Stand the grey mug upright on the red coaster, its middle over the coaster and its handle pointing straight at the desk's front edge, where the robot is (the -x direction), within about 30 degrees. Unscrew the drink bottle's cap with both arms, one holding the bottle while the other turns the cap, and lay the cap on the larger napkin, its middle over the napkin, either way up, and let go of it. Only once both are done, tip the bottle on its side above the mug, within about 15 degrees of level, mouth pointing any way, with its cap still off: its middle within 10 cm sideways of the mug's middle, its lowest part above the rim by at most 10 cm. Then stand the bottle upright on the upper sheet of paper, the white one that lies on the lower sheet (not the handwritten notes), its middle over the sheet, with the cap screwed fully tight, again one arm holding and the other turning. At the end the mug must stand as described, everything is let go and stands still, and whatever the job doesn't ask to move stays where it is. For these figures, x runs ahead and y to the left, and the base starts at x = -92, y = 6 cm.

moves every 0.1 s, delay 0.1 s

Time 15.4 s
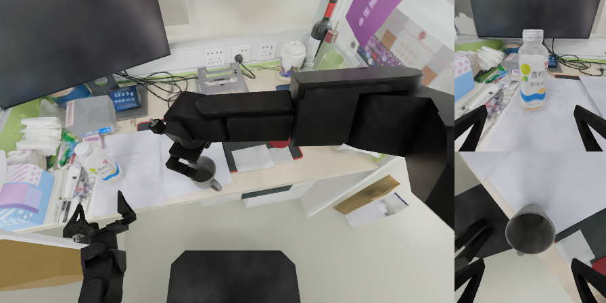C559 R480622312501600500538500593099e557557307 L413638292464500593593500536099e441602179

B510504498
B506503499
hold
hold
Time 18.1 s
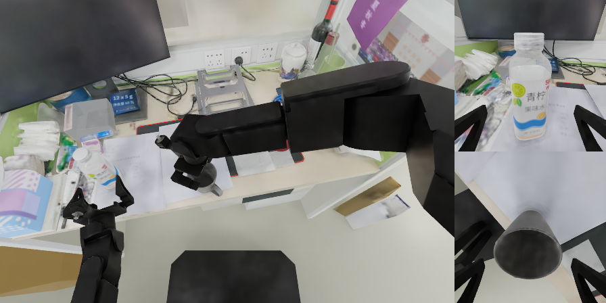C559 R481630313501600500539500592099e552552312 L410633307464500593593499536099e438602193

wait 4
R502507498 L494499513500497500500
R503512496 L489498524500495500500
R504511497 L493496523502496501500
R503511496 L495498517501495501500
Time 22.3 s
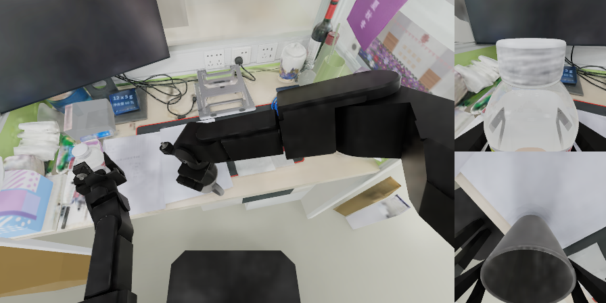C559 R481633314501600499539501592084e553554311 L407624324451500587587500549055e443608209

R532490521500508501490 L541497501500512501490
R526495515501506500490 L528500498500508500490
R522493515501505501490 L528499499500508499490
R522492516501505502490 L533497500501510500490e493497493
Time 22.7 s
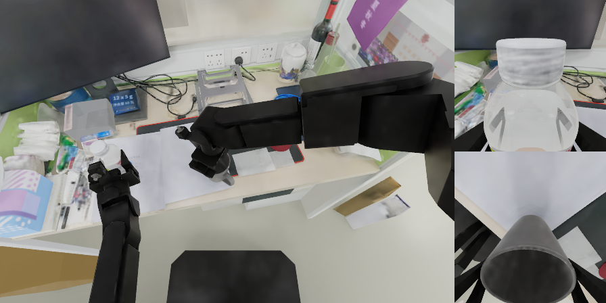C559 R491632321502600499548500588084e562551312 L420624325463501593593500537055e443607205

R530492521500508502490e528488502 L540498500501512500490e492497492
R527494518500506500490e522487502 L527499499500509501490
R526493520502505499490 L522497498500509502490
R527495519501506500490 L528496500501511502490
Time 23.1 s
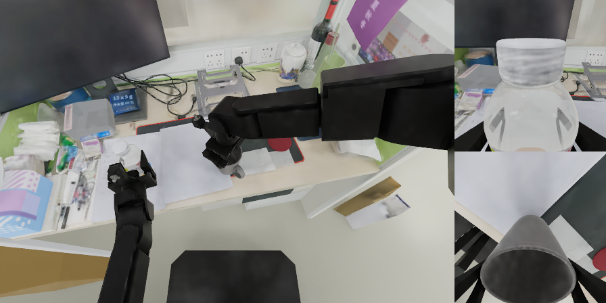C559 R500630327501600499555501583084e569549312 L434624325475501597597499525055e443607204

R534497522501509500490 L535497499500513502490
R530497521502508500490 L521498498500509502490
R527495522501507500490 L521497498501509502490
R528494523501508501490 L527498499500511502490
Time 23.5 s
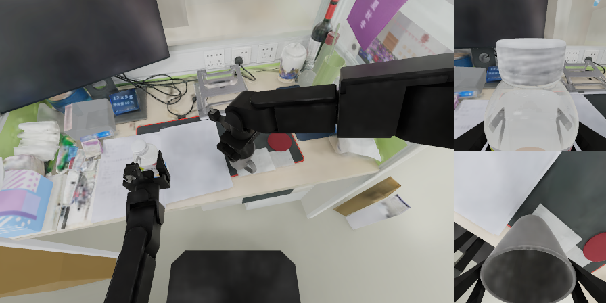C559 R510632331501600498562501579084e576547311 L446624326488500599599498512055e443606203

R535494529502510501490 L535499499500513502490
R531494524501508500490 L520498499501509502490
R529494523502508499490 L519499498500509503490
R528494523501508500490 L526500499500511503490
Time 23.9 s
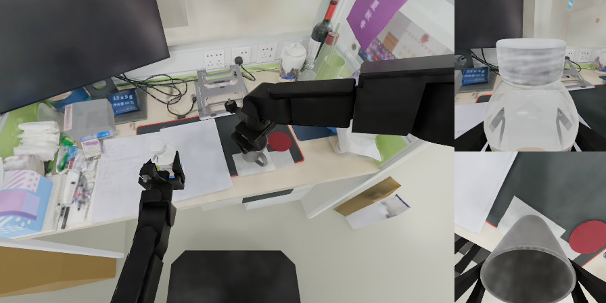C559 R520632338501600498569501572084e582546310 L459624326501500600600498499055e443607204

R535494527501510500490 L534500500500513502490
R532494525502509500490 L520499500501509502490
R530494524502508500490 L519500501501509503490
R529494523502508500490 L525500503501511503490
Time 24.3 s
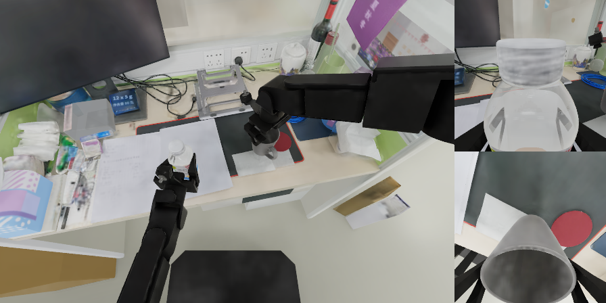C559 R530632344500600497575501566084e587545308 L471624325514500599599498486055e443607205

R535494527502510500490 L533499504501513502490
R531493523502509500490 L520499505501509503490
R528497521502509500490 L510506504501506503490
R521500517501507500490 L506513503501505503490
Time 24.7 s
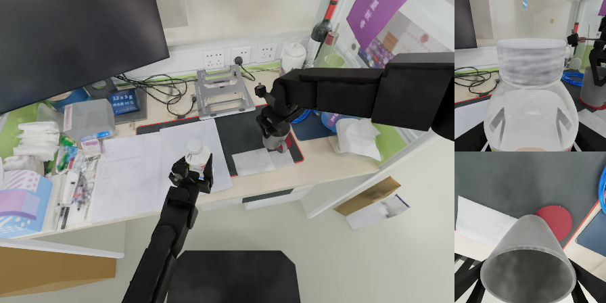C559 R539632351500600498581501559084e590544307 L482623325526499597597497474055e443608208

R522502516501507500490 L506516503500505503490
R520503513501507500490e507506495 L503514503500504503490
R517501511501506500490e507506495 L501510503500503503490
R513502506500504500490 L499506503500502502490
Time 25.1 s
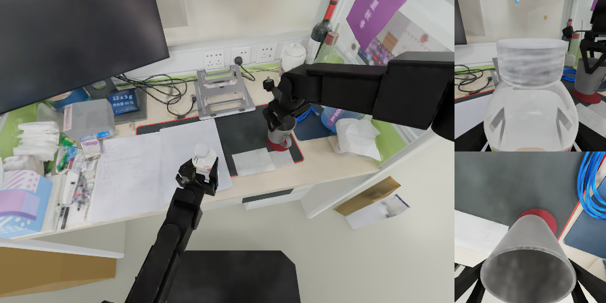C559 R544632356500600500585500553084e590545307 L486629325530500595595498470055e443608210

R510504502 L497504503
R507505503 L496503503e489500508
R505507502 L496504503e489500508
R504508501 L495505503
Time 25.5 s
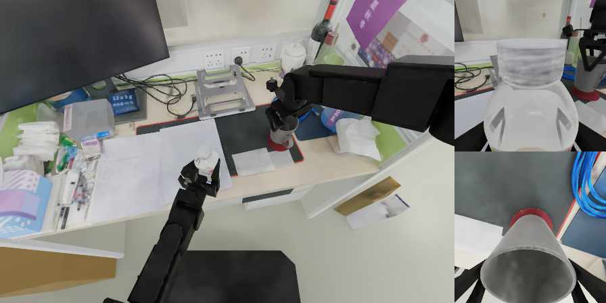C559 R546635356501600499586500551084e591546306 L488630325531500595595497469055e443608211

R503507501 L491506504
R500505501 L491505504
R499503501 L491503504
L491503503
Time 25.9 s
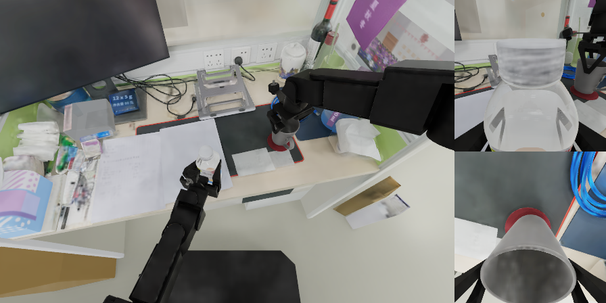C559 R547637356501600499586500551084e590547306 L488631325531500595595498469055e442608212

L491503502
L491503502
L491503502
L492502502
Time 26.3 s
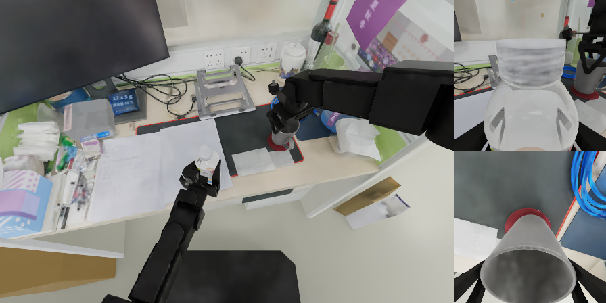C559 R547637357501600499586500551084e590548306 L487631326531499595595499469055e442608212

L496502501
L498502500
L498502500
L499502500
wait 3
R499502500
R498504501
R498503500500500500517
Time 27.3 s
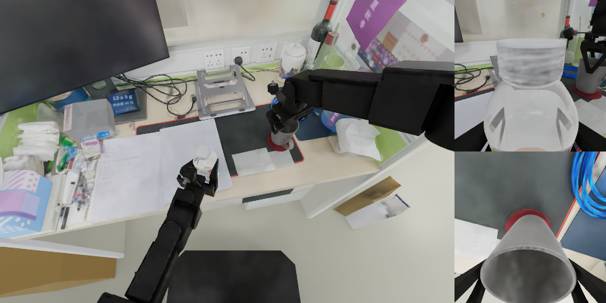C559 R546638357501600499586500551084e590548306 L486631326531499595595499469055e440608213

R500501500500501500517
R500501500500501500515
hold
hold
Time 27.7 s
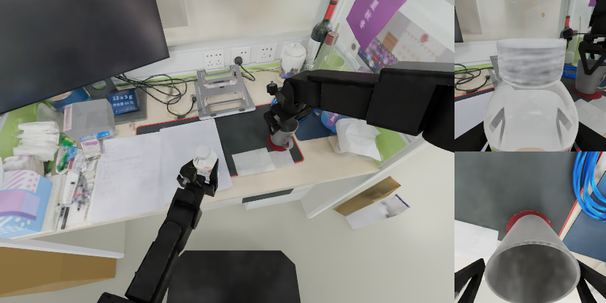C559 R546638357501600500586500551098e589548306 L486631326531499595595499469055e440608213

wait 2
R501493502
R500486504
R500475506
R499465507
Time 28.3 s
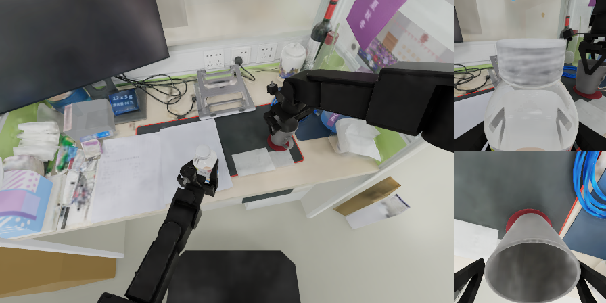C559 R546636356502600498587500550098e590546307 L486631326531499595595499469055e440608213

R491451503502499502467
R489444496502500502467
R473451483501498502480
R460460475501497502500
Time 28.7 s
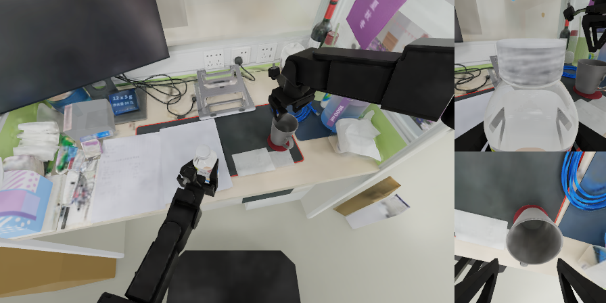C559 R543618356502600499589499546063e592540307 L486631326531499595595499469055e440608213

R457471472501496502500
R459476475500495502500
R461476479500495502500
R463477480501497502500
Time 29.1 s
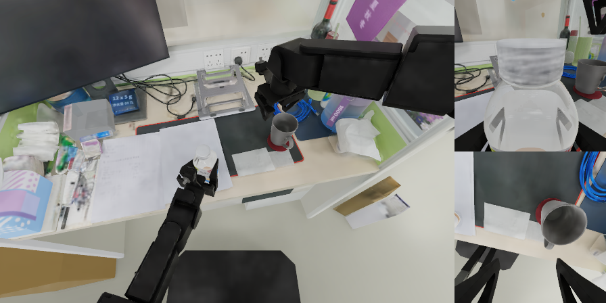C559 R530611348502600499589499547064e590536309 L486631326531499595595499469055e440608213

R464478479501497502500e483482510
R463479477501496502500e480479511
R467480480502495499500
R466486476500496500500
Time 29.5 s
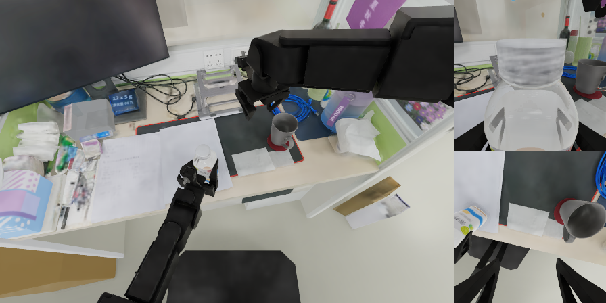C559 R517602342499600501589500545064e583532313 L486631326531499595595499469055e440608213

R467489474499497500500
R466490473499496500500e472488509
R465491475500496500500e469486508
R468489479502496498500
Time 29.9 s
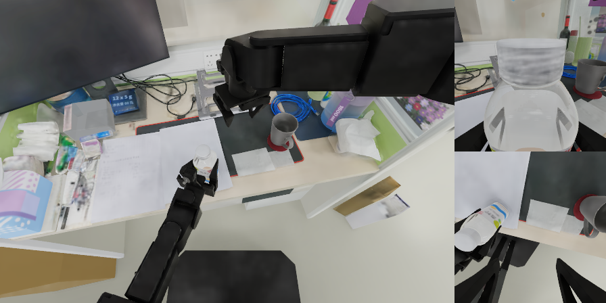C559 R504600334499600499589501545064e573531315 L486631326531499595595499469055e440608213

R467491477500497500500
R468494475
R468494476
R479496483e477490502
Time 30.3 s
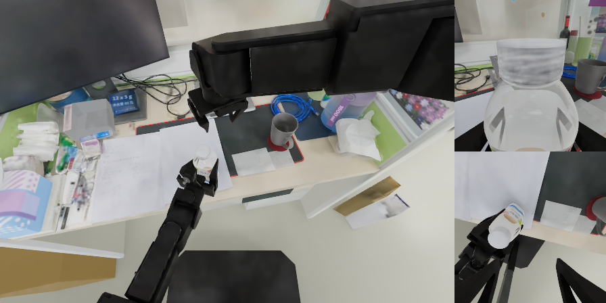C559 R491597327500600500589500545064e562529317 L486631326531499595595499469055e440608213

R483504485500498500500e480495501
R488507493503499498500
R486510489
R490509492
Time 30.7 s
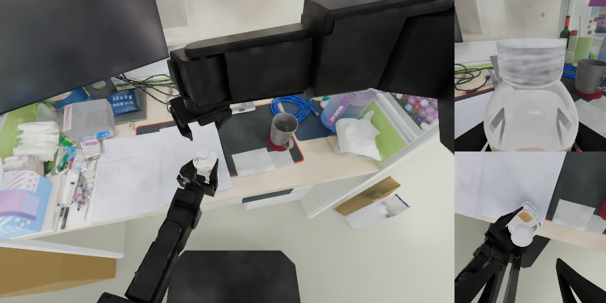C559 R483598322498600500588501547064e555529318 L486631326531499595595500469055e440608213

R499514496
R503514501
R504514500
R503512500
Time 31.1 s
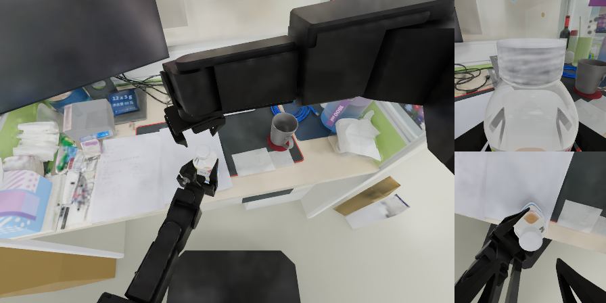C559 R483602321499600500589501546064e552532317 L486631326531499595595500469055e440608213

R503511500
R502510500
R503511500
R502509500
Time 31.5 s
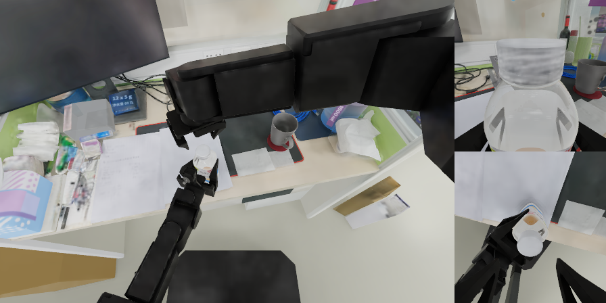C559 R483605321499600500589501546064e552534317 L486631326531499595595500469055e440608213

R503506499
R502504500
R502503500
R502503500
R502503499
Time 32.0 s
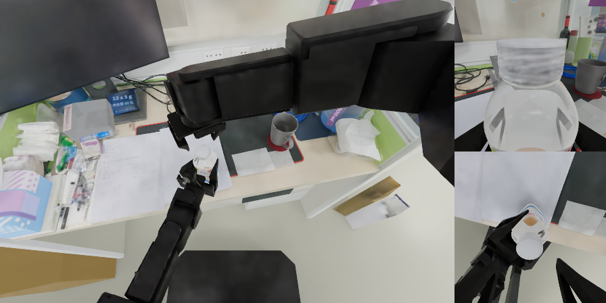C559 R483606321499600500589501546064e552535317 L486631326531499595595500469055e440608213

R501502499
hold
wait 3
R500507500
R500513500
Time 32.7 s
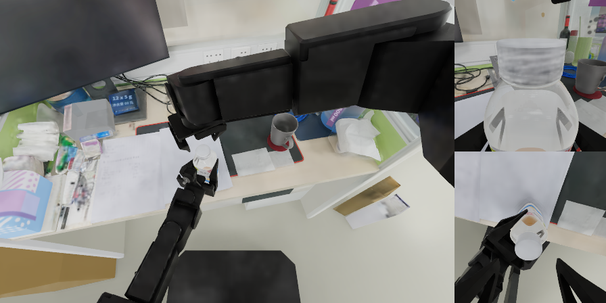C559 R483607321500600501588500547064e551536317 L486631326531499595595500469055e440608213

R501516500
R501511500
R501507502
R500506502
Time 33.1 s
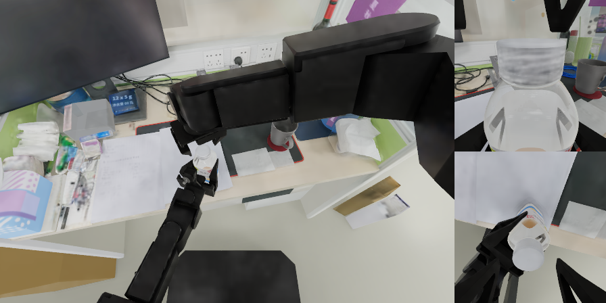C559 R483612321500600500588500547064e551538316 L486631326531499595595500469055e440608213

R500508500
R500509500
R500508500
R501506501
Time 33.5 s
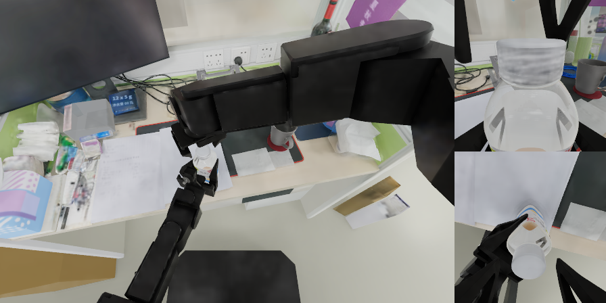C559 R483615321500600500588500547064e551540316 L486631326531499595595500469055e440608213

R501503501
hold
hold
hold
R500500501500501500460
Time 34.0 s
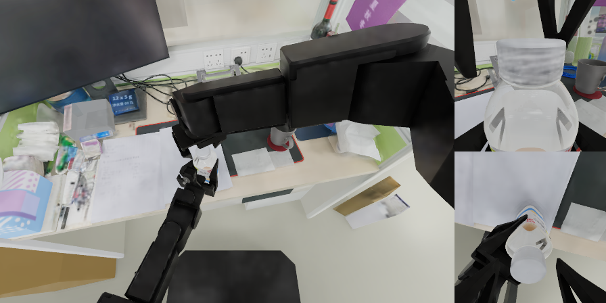C559 R483616321500600500589500546064e551541315 L486631326531499595595500469055e440608213

R500500501500501500460
R500500500499500500460
R500500500499500500462
R500500501500501500462
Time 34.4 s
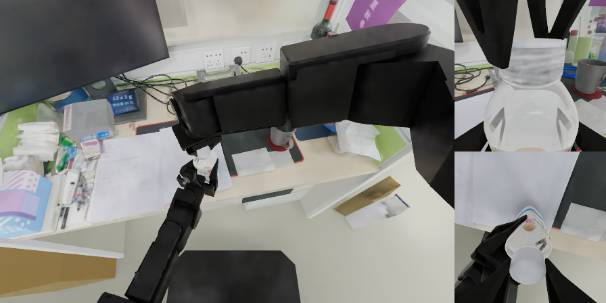C559 R483616321500600500589500546038e551541316 L486631326531499595595500469055e440608213

R500500501500501500462
R500500500500488500490
R500500500500476500490
R503500500501464499490
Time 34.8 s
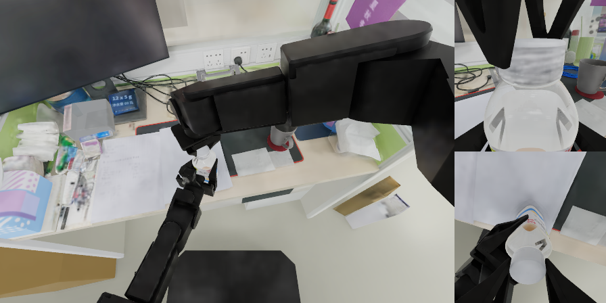C559 R482616321499600499580501560038e551538316 L485631326530499595595500470055e440608213

R504500500501457499490 L502500500
R505500501501453499490 L502500500
R505500501501451499490e503487502 L502500499
R505500502501455499490e502492501 L503500499
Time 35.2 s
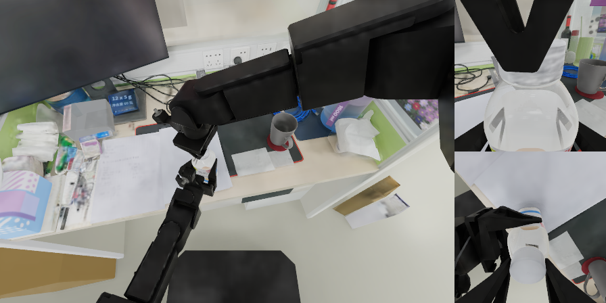C559 R482616321500600501518499598038e551530317 L485631326530499595595500470055e440608213

R504500502499461500490 L503500500
R504499503500471499490 L503499500
R505499503501479498490 L503500500
R503497502502480498490e498499500 L502500500
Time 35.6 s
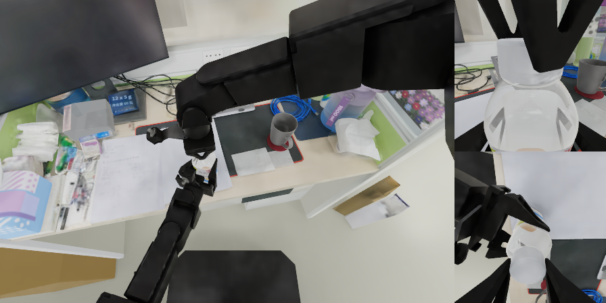C559 R482616320499600499476501597038e550527318 L485631326531499595595500469055e440608213

R504495502501481498490e501500500 L502500500
R502494503500483500490
R502494504500483501490
R501490503501484500490
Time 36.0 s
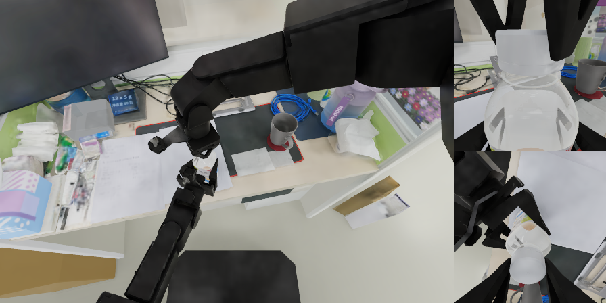C559 R483615320499600498446501584038e548525318 L485631326531499595595500469055e440608213

R501486503501486499490
R500482502501492499490
R500479503e507492501
R513480506501505501490e524494502
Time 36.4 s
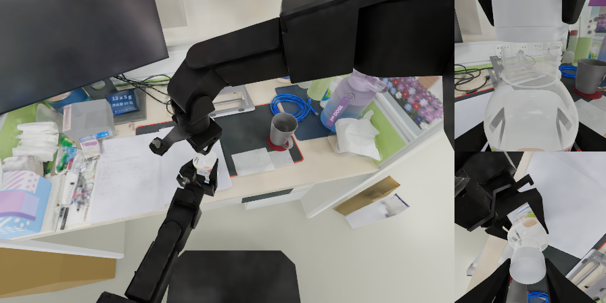C559 R484610322503600500436502577038e549522318 L485631326531499595595500469055e440608213

R523482508500512503490
R527490507500509500490
R527495509500509500490
R527499507500512501490
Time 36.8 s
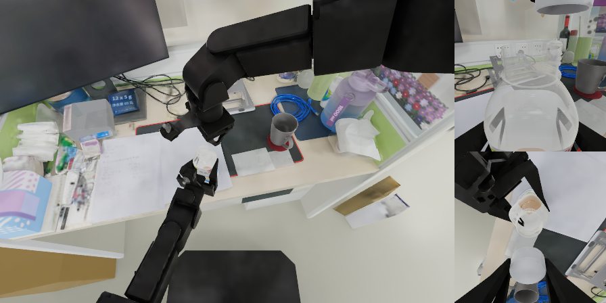C559 R491606325501600500448500586038e558521318 L486631326531499595595500469055e440608213

R528500505500510500490
R533503507499512500490
R531505506499513501490e534509495
R526505501499509500490e529509496
